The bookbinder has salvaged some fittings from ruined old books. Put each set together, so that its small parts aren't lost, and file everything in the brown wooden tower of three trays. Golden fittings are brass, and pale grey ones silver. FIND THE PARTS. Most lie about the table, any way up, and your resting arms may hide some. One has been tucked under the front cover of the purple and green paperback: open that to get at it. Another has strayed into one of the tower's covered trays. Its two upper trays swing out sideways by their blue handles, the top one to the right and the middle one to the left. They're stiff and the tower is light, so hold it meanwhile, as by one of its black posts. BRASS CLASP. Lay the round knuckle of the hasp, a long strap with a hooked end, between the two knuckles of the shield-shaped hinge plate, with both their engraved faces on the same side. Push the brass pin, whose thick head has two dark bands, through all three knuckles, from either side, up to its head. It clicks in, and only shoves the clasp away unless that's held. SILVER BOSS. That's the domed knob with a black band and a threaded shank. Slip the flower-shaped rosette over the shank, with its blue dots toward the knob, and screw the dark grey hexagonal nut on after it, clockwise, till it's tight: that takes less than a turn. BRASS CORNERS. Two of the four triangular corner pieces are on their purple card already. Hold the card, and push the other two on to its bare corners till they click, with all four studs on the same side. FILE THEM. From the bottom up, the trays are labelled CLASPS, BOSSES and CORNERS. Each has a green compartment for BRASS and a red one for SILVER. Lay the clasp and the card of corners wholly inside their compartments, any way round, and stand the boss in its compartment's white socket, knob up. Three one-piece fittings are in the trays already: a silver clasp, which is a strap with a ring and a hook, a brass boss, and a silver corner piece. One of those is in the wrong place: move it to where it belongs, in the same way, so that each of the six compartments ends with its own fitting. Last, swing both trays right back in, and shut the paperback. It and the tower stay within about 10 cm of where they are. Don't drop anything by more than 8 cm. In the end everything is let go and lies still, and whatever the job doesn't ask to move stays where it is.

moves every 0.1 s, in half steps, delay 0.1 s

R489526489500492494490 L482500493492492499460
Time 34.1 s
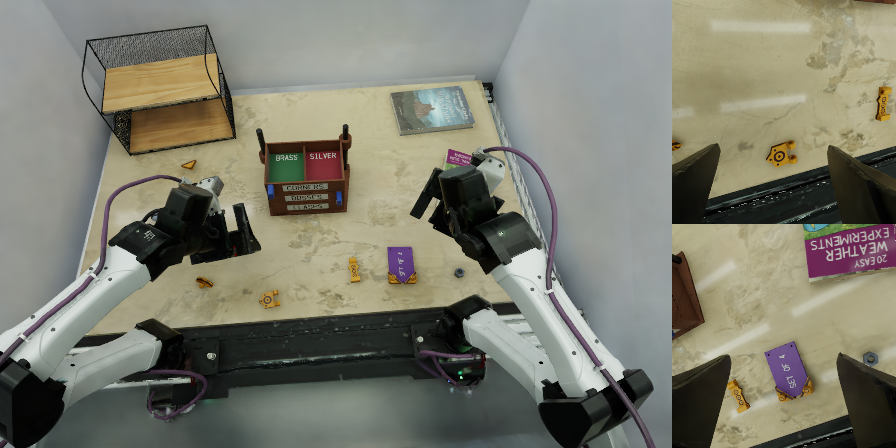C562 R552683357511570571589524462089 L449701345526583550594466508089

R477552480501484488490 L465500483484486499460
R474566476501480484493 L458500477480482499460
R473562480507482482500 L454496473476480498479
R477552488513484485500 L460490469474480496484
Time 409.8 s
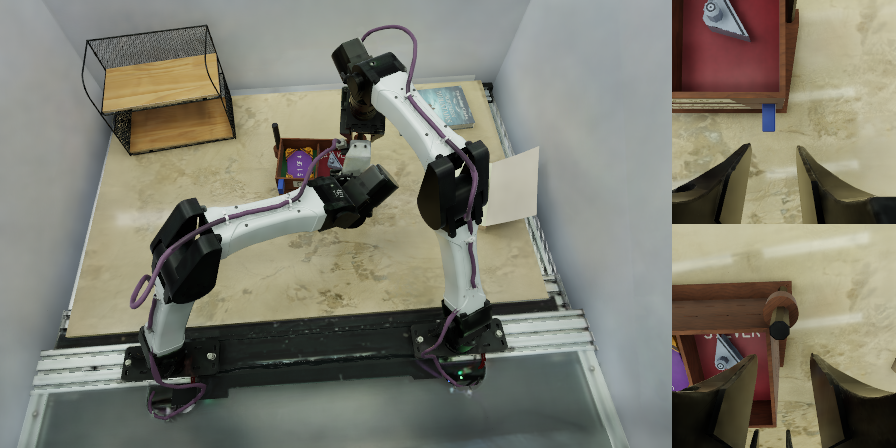C562 R512689409504590543600500490047 L508698375501566575600498501038

R541496455517530509505 L423458456497496510500
R554480470525528510500 L418468448497498510500
R565464489533526510500 L418476448500498506500
R579462492535524509500 L414490446500498506500
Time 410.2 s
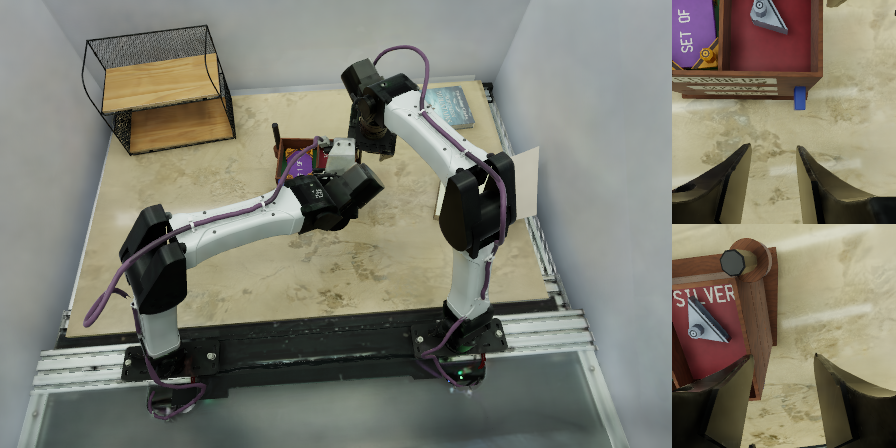C562 R518691397505590543598503483051 L498692368499566575600499502038

R570462507532522506500 L433500459500498506500
R572464507532520506500 L437504461500498506500
R572470505530518504500 L437508461
R587478490528518504500 L425516450500498506500
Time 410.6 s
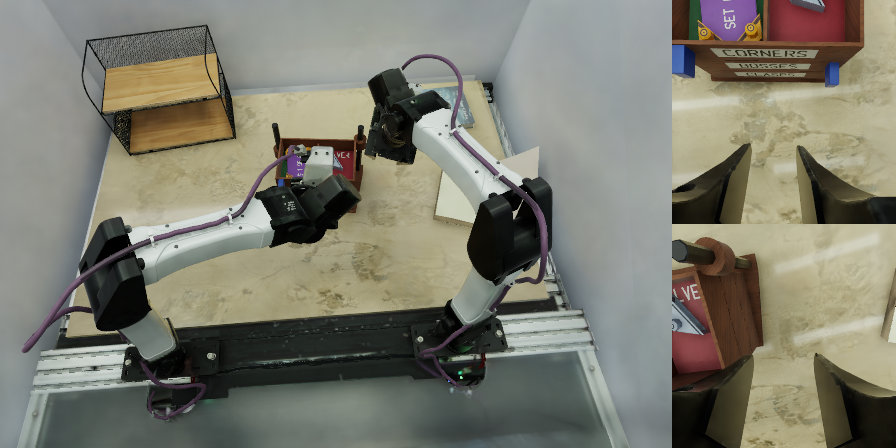C562 R529688393505585552597509476051 L488692361498567574600501501038

R573474495524516502500 L440510464
R570468497526514502500 L446516468
R569472495526512502500 L448532468
R583482484524512502500 L439550461
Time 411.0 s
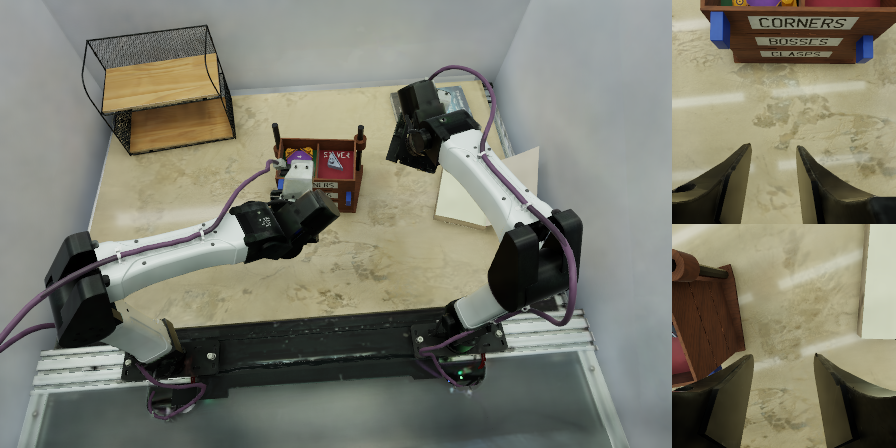C562 R540685389508581558595513470051 L479694355498567574600501501038

R569482489522510502500 L452540470
R567476493524510502500 L475518488
R565478493524510502500 L494502502504496496500
R581484484524512502500 L500502504
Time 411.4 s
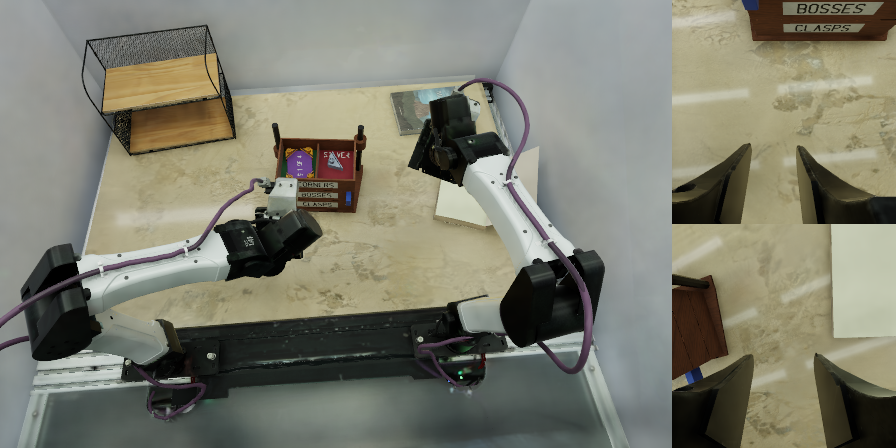C562 R551683384510577563592517466051 L473698351498567574600502501038

R567484489520510501500 L496504502
R565480489522512500500 L494506502
R565482491524512500500 L494506502
R580490482524516500500 L494506500
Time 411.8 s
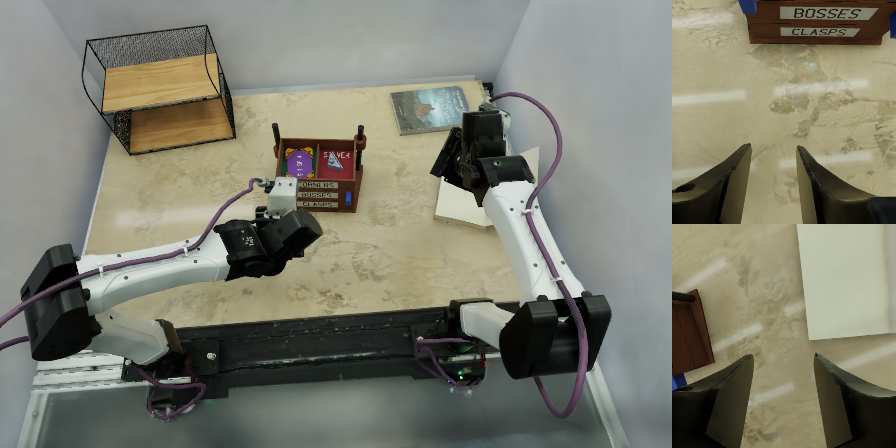C562 R562682380513572568590521461051 L473698351498567574600501502038

R567488487520514499500 L494504500
R565484491522514498500 L496504500
R567486491522514496500
R584494482524520496500
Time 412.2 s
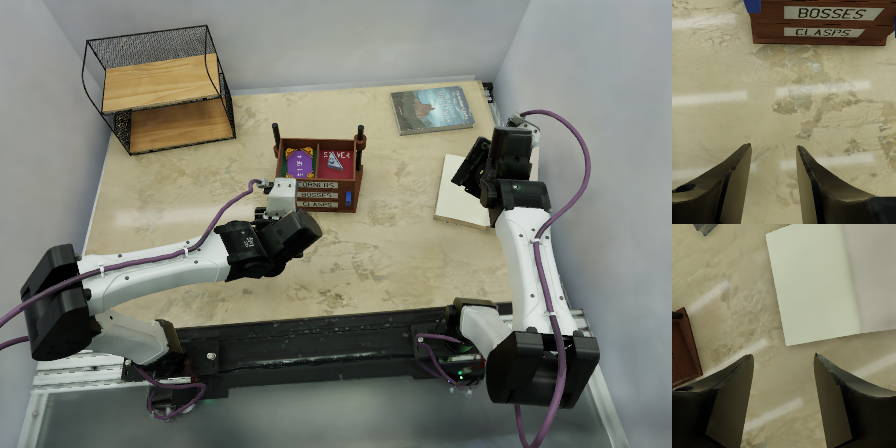C562 R573681375519567572585525454051 L472698351497567574600502503038

R569490487520518495500
R567486489525516494500
R569486491525516494500
R586494482527522494500
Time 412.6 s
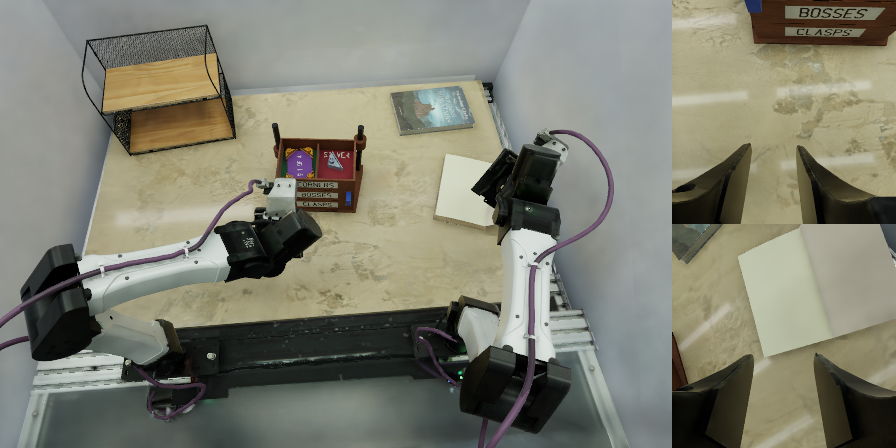C562 R584682369527561574580529447051 L472698351497567574600502503038

R569490489521516493500
R563496493525512490500
R563506493525512488500
R563514489525512488500
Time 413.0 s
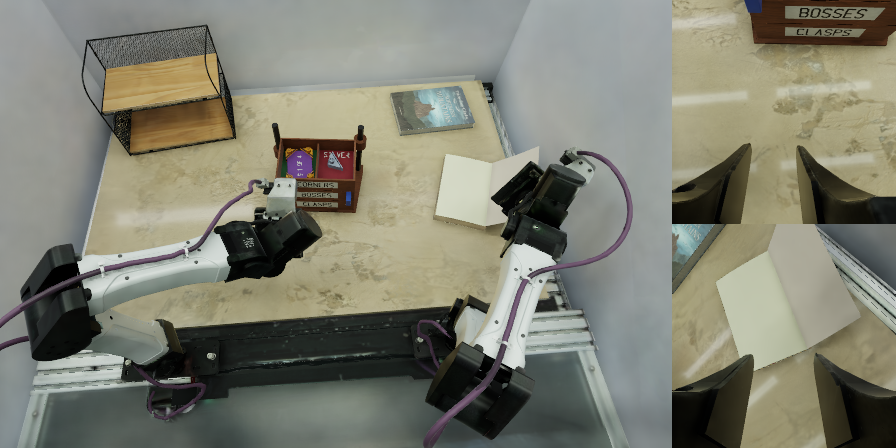C562 R595684364536555575574532441051 L472698351497567574600502503038

R565524489527512484500
R554528500530506480500
R548530501528504478500
R538524507526502478500
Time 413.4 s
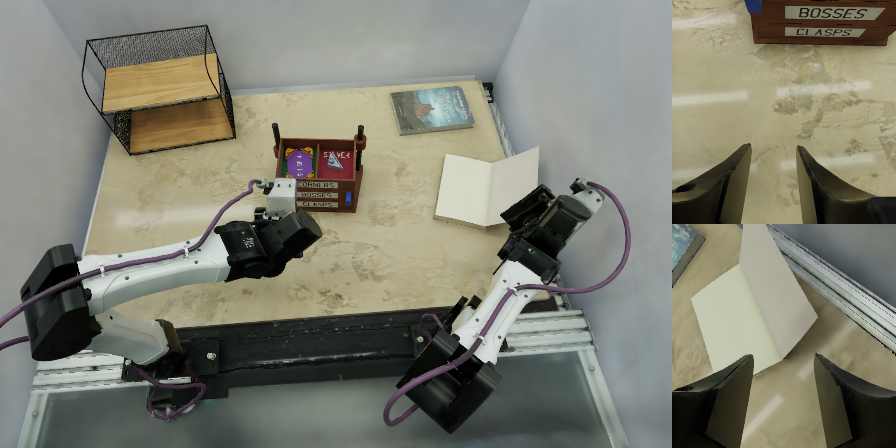C562 R602695359543550575569535437051 L472698351497567574600502503038

R531506514526500474500
R527498516524498474500
R525496514522500478500
R525490510520500479500
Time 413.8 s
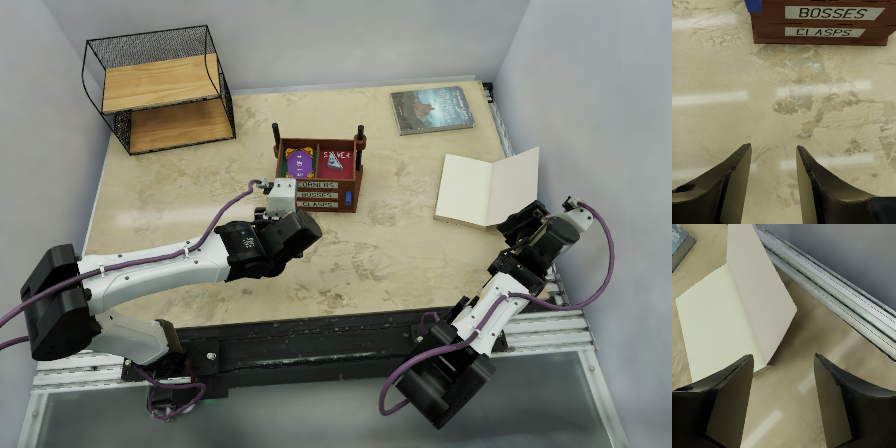C562 R604700359545542579571536440051 L472698351497567574600502503038

R523490510515502481500
R520492507513502483500
R518494507511502485500
R518496505511502487500
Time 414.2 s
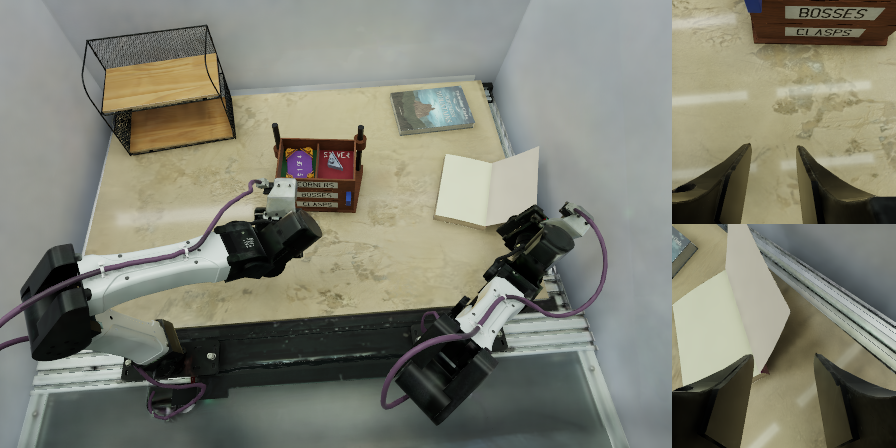C562 R605702360547537580573535441051 L472698351497567574600502503038

R518496505511502487500
R516492503509502487500
R516486503509502489500
R516480503509502489500
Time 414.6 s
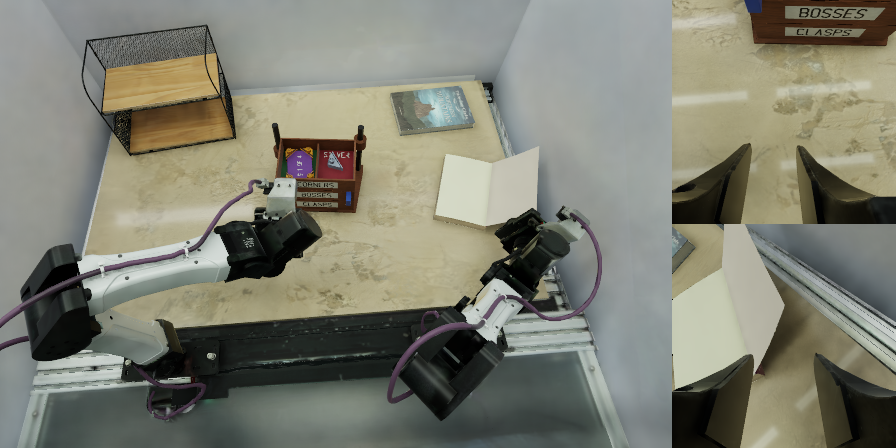C562 R605704360547535581574535442051 L472698351497567574600502503038

R516480503509502491500
R514484503507502492500
R512488503505502492500
R510492503504502494500
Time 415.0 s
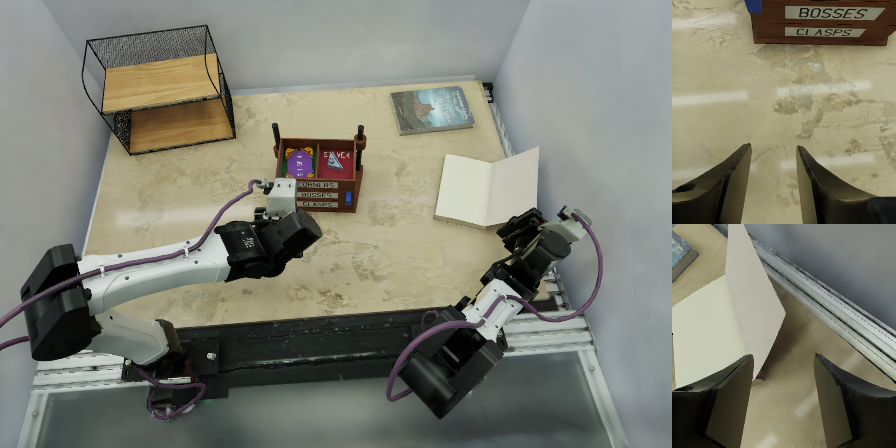C562 R606703360548533582574535443051 L472698351497567574600502503038

R506494500502502494500
R504496500
R504496498
hold
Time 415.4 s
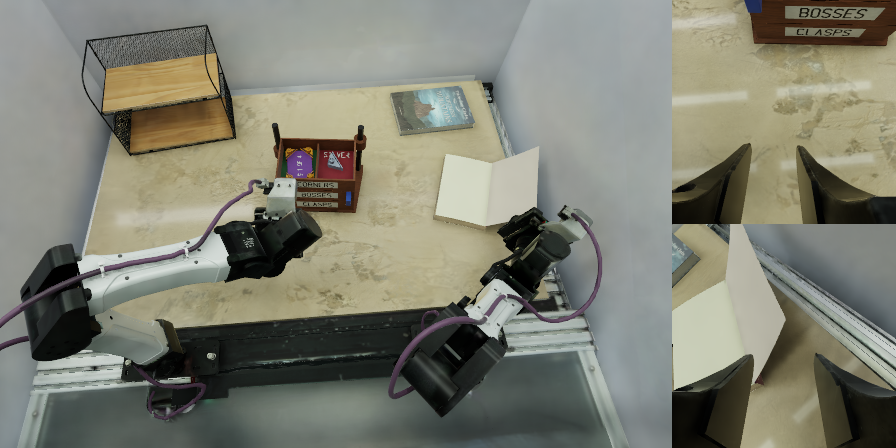C562 R607702360549530582575534443051 L472698351497567574600502503038

hold
hold
R507498513500502500500
R514500525500504502500
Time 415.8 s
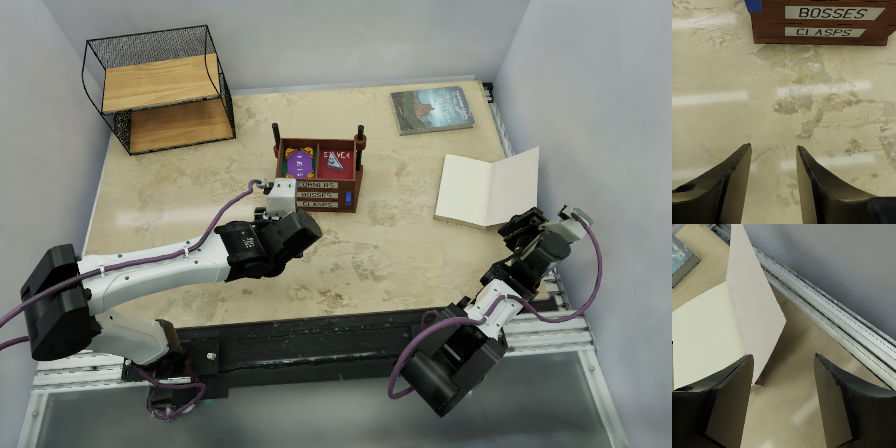C562 R607701360549530582575533443051 L472698351497567574600502503038

R519498538
R519492547
R522470554508504495500
R528450560513504491500
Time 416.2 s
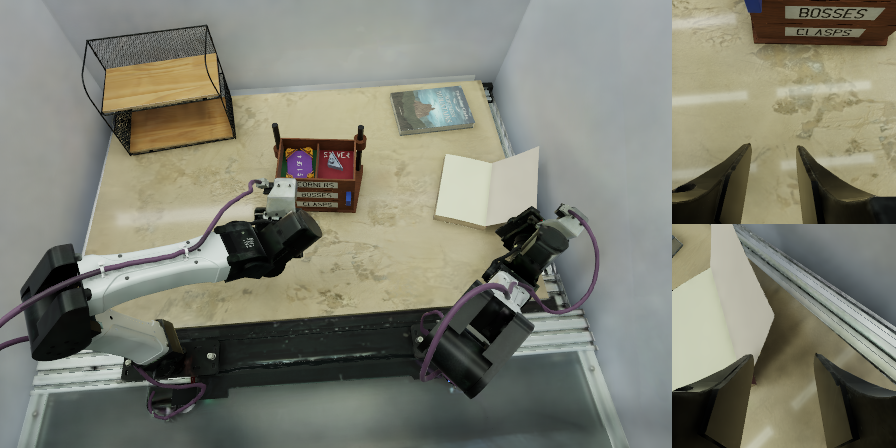C562 R608708364548537579573532440051 L472698351497567574600502503038

R514438551507500480492
R497432538500498474492
R478436528494494466488
R466450520485492463494
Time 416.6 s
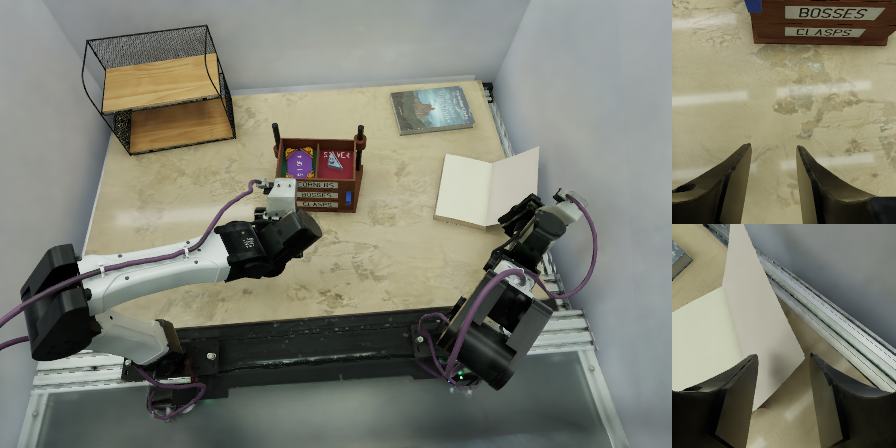C562 R607700370549530582578526443042 L472698351497567574600502503038

R459478515477492462500
R453500515469494460500
R453504515467496457500
R455500513469498456500
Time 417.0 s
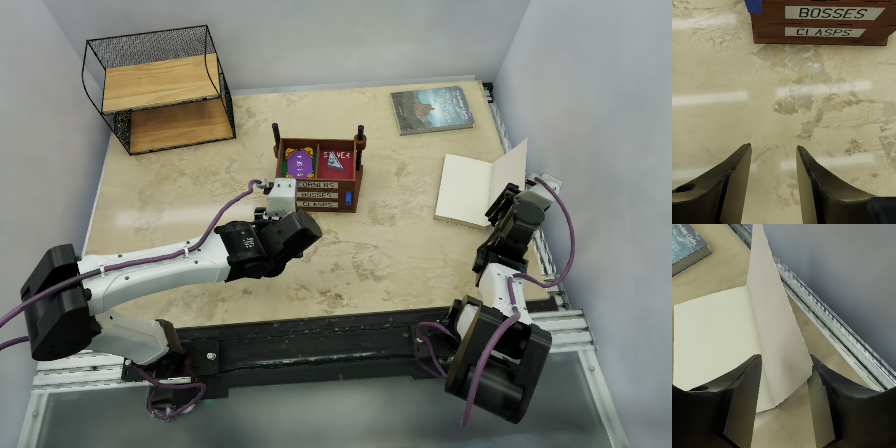C562 R596699374547528584587504450038 L472698351497567574600502503038

R461498509469500454500
R463498509471500452500
R465500511471500452500
R465500513474500450500
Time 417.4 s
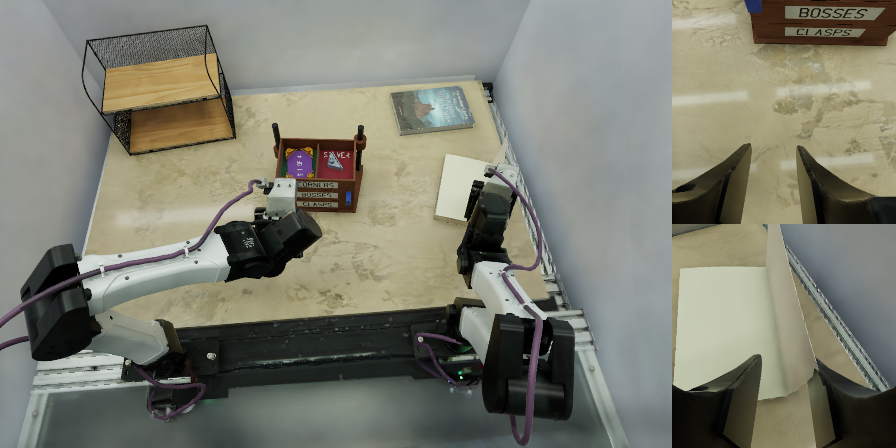C562 R586702376547531583588478459038 L472698351497567574600502503038

R467496518478500450500
R464494521484498451500
R466498522485498453500
R466500524487496453500
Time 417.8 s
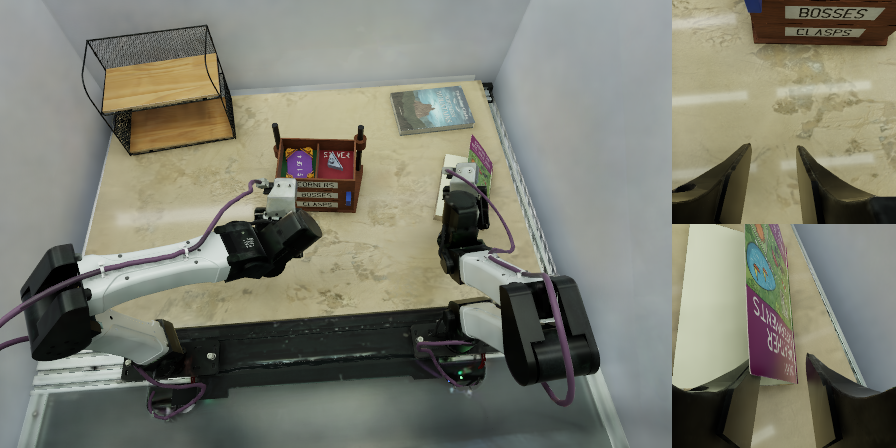C562 R578708377548533581582451471038 L472698351497567574600502503038

R468506524487496455500
R470506524491496457500
R480496523498498468500
R480490523500498472500
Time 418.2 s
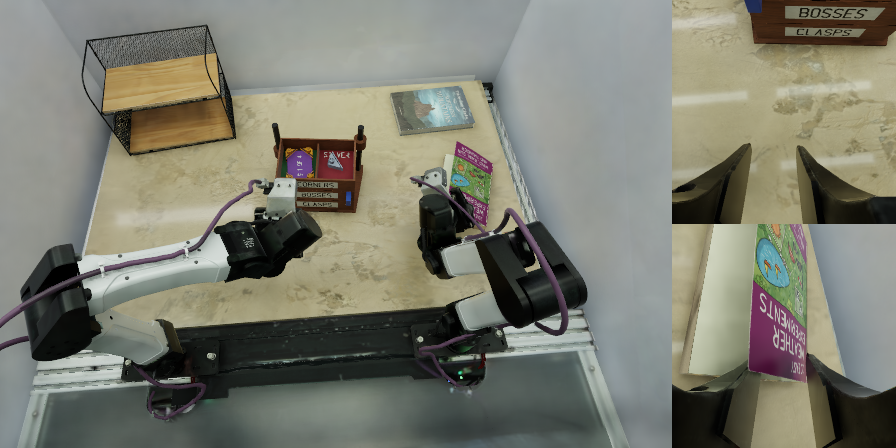C562 R573716378550532580570431484038 L472698351497567574600502503038

R480484523502498476500
R476490522500498478500
R478492520499498482500
R481492517499500484500
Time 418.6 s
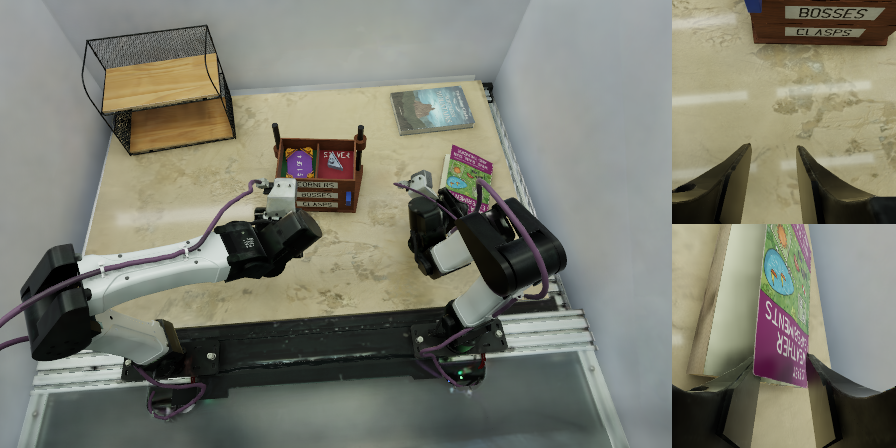C562 R571717380551529581563423488038 L472698351497567574600502503038

R481490515499500486500
R479492515499500486500
R477496514497498486500
R477498514495498484500
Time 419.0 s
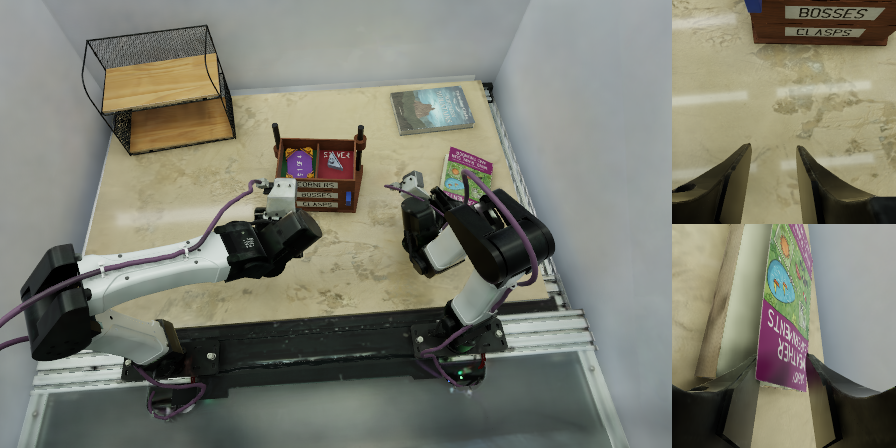C562 R569717381551528581557418492038 L472698351497567574600502503038

R483496511499500488500
R487492511501502492500
R493490508
R493490508
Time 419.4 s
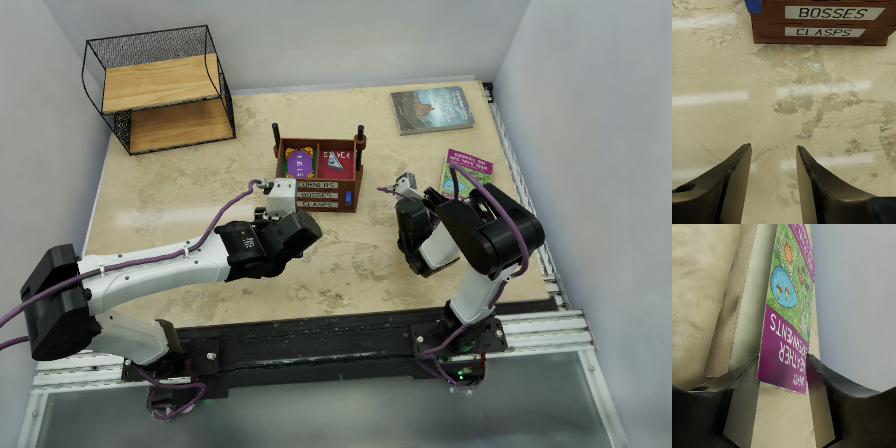C562 R567718381551527581553416495038 L472698351497567574600502503038

R493490508
R491490507
R493492508
R496498502
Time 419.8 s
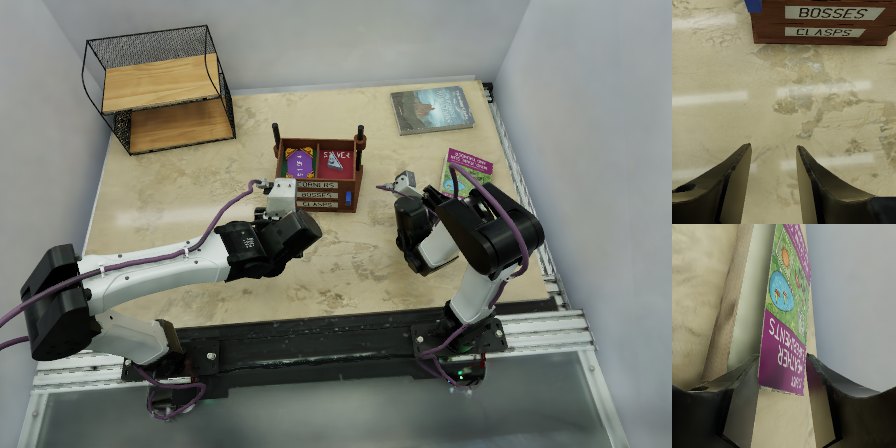C562 R566716383552525582553416492038 L472698351497567574600502503038

R500504498
R500508496
R500508496
R500506498
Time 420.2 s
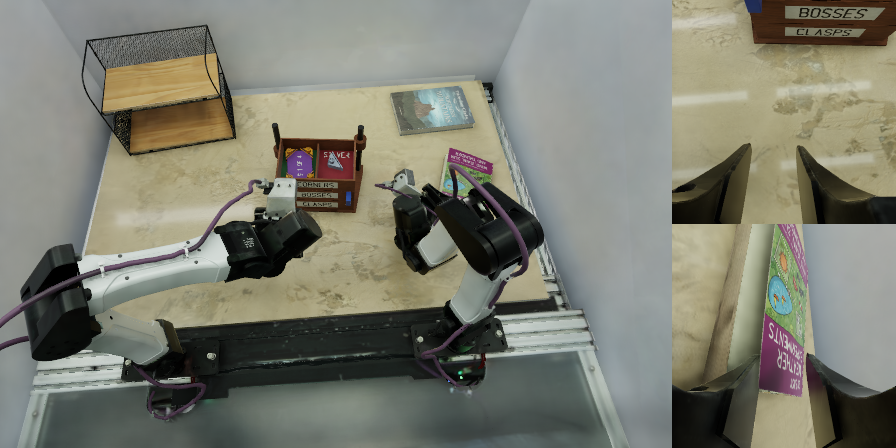C562 R567716382553525581552415492038 L472698351497567574600502503038

hold
hold
hold
hold
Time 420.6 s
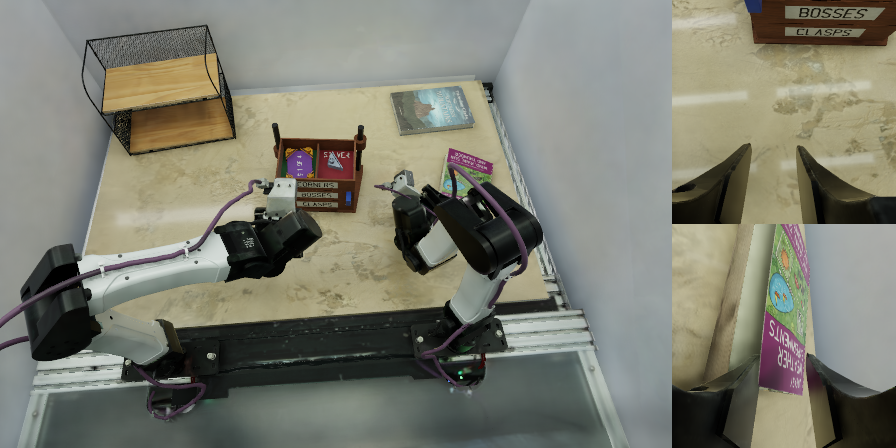C562 R567717382553526581552415493038 L472698351497567574600502503038

R495500482
R489500465
R486498445
R493494431
R505484426
R513482429500506500500
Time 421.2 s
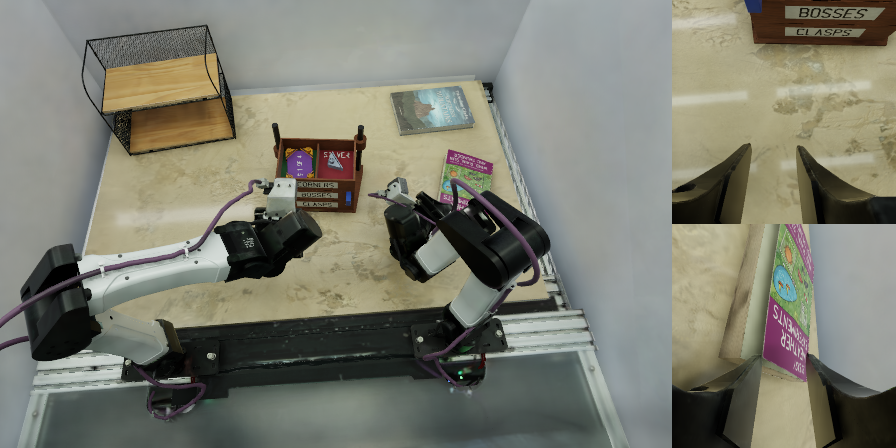C562 R562715376550525583553416494038 L472698351497567574600502503038

R519486437498508500500
R523482429496508498500
R526478420492508493500
R527486432493506491500
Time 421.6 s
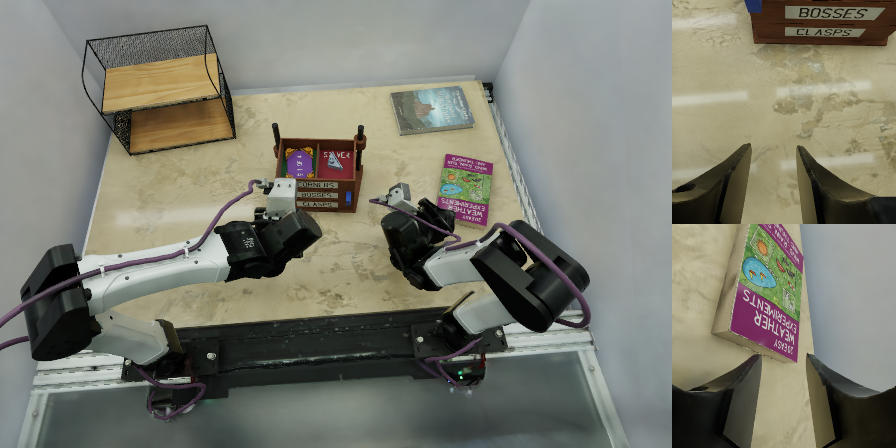C562 R561709369549524584557418491038 L472698351497567574600502503038

R530500452491506489500
R530516470489508487500
R524518480489506489500
R517512485495506492500
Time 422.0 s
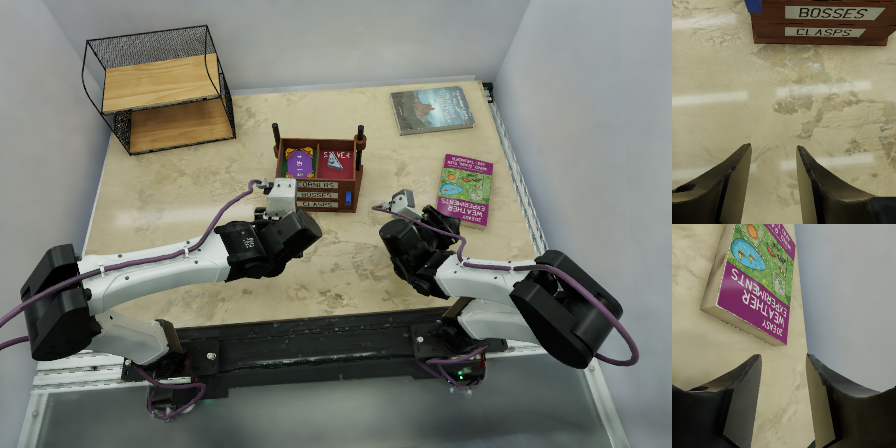C562 R563708364550525583555417492038 L472698351497567574600502503038

R515508489496504494500
R511504491
R508502495
R506502494
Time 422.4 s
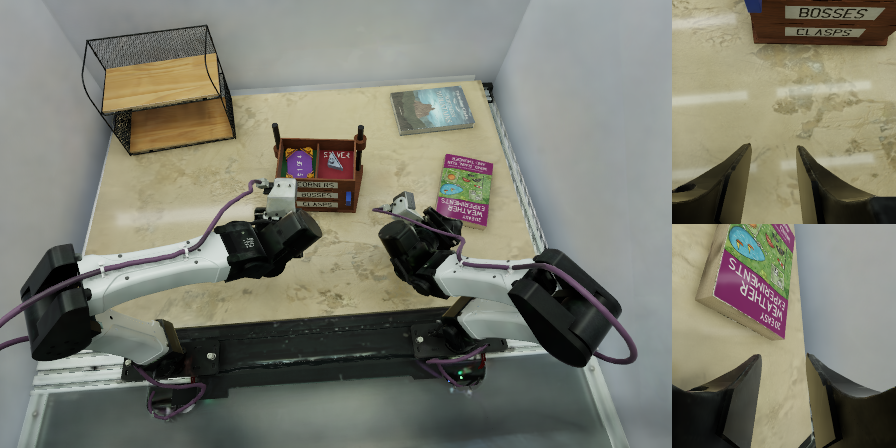C562 R564709363552526581553415493038 L472698351497567574600502503038

R504502496
hold
hold
hold
